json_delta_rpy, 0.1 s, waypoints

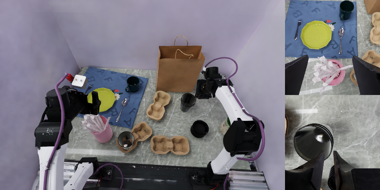R 415 -261 154, 50 9 -86, -3 -99 -13, 20. L 238 288 351, 89 -16 -44, -17 -99 1, 87. Camera -120 39 935, 56 3 -83, 5 -100 0

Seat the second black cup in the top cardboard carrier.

{"right": {"position": {"x": 9.3, "y": -2.6, "z": -11.2}, "rotation": {"roll": 0.7, "pitch": 0.5, "yaw": 1.4}}, "left": {"position": {"x": 0.8, "y": -0.4, "z": -0.2}, "rotation": {"roll": 0.1, "pitch": 0.4, "yaw": -0.1}, "grip": 1.00}}
